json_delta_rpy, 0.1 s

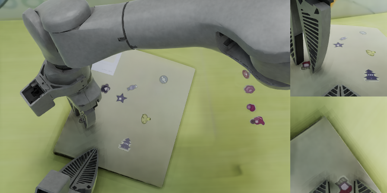R 454 168 33, 4 1 -100, 82 58 4, 31. L 362 147 28, 83 -37 -42, -41 -91 0, 0. Camera 34 55 817, 51 -3 -86, -6 -100 0

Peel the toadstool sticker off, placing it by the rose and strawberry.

{"right": {"position": {"x": 0.0, "y": 0.6, "z": -0.1}, "rotation": {"roll": 0.1, "pitch": 0.0, "yaw": 0.2}, "grip": 0.21}}
